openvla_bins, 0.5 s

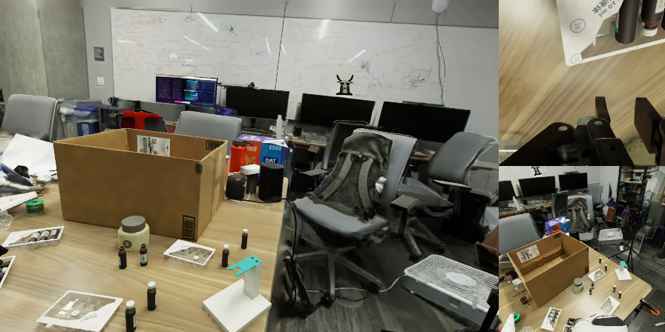R -525 187 510, 25 72 65, -39 -54 75, 22. Camera 449, 9 -96 -27

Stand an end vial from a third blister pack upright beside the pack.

109 141 125 136 126 122 69
